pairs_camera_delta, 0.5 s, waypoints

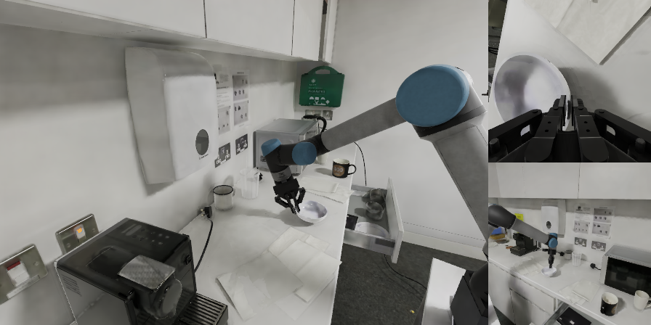R 207 188 959, 38 87 32, -92 35 15, 7. Camera 576, -2 -93 -35

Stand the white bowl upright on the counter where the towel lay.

position x=+0 y=+11 z=+5 rotation rx=+0.0 ry=-0.1 rz=+0.2 grip=-7
